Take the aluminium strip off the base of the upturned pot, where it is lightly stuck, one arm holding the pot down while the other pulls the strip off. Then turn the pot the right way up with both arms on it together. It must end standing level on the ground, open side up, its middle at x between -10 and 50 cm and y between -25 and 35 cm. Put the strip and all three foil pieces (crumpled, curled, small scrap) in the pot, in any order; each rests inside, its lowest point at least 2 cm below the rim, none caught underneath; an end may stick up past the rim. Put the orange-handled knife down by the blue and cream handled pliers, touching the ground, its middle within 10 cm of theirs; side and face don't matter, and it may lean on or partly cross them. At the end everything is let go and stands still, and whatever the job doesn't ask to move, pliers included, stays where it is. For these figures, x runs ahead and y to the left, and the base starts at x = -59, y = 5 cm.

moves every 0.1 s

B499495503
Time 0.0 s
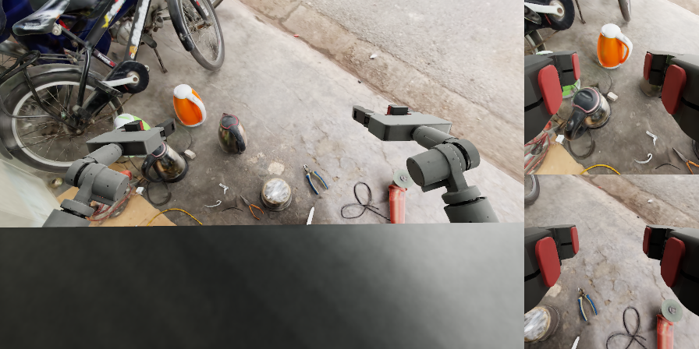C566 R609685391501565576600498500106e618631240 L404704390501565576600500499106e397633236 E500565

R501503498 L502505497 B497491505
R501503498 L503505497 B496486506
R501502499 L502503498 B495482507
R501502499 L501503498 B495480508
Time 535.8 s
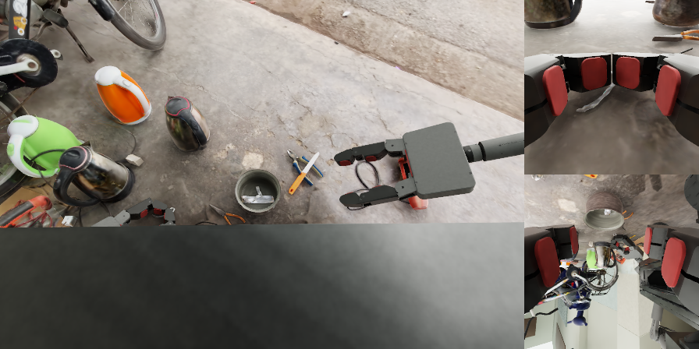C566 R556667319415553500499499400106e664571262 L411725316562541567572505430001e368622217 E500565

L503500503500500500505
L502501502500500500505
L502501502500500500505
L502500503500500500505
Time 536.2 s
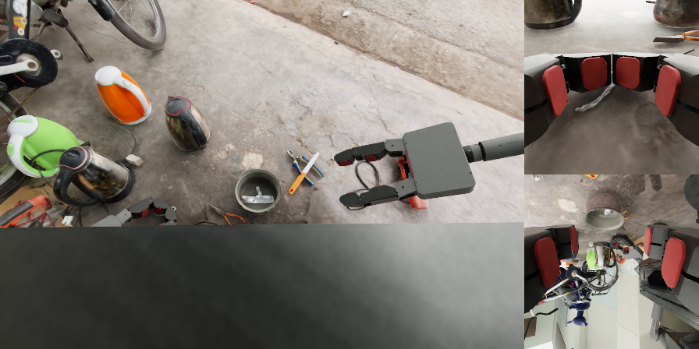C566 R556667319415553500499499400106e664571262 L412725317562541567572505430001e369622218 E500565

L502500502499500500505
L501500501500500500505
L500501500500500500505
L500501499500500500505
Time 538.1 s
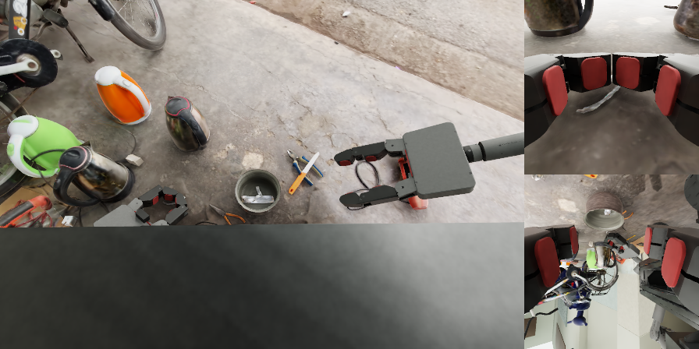C566 R556667319415553500499499400106e664571262 L419724330555540573578505438001e379624215 E500565

L503501507499497500505
L504501510500496500505
L505501513500495500505
L504501514500495500505
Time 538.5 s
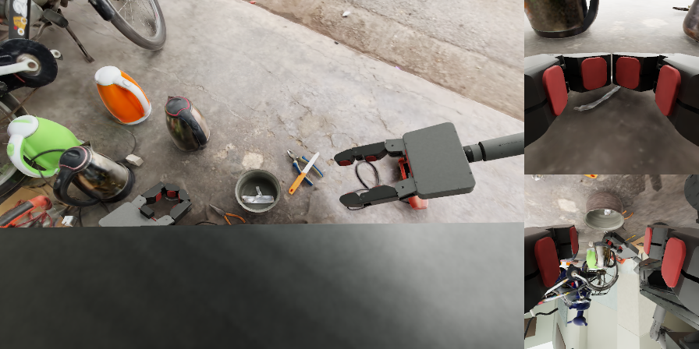C566 R556667319415553500499499400106e664571262 L420724335551540576582505443001e383625213 E500565

L503501514500496500505
L503501513500496500505
L502501508500497500505e512502502
L501501507500497500505e511502503
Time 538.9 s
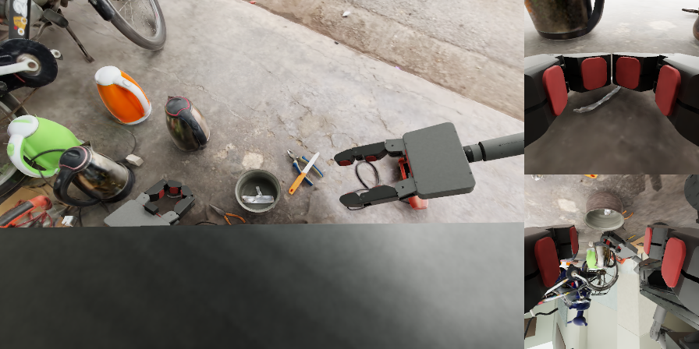C566 R556667319415553500499499400106e664571262 L422725338547541578585505447001e387625213 E500565

L502501510500497500505
L502501511500497500505
L501501509500498500505
L501501508500498500505
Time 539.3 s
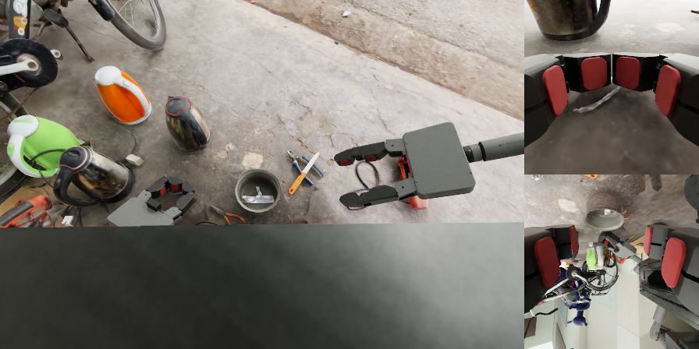C566 R556667319415553500499499400106e664571262 L422725342544540580587505450001e390626214 E500565

L501501509500497500505
L501501508500498500505
L500501506500498500505
L500501506500498500505
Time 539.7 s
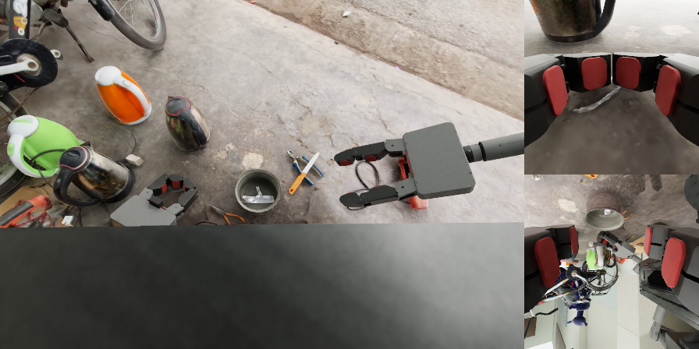C566 R556667319415553500499499400106e664571262 L423725345541540582588504453001e392626215 E500565

L501501505500498500505
L500501504500499500505
L500501504500499500505
L500501504500499500505
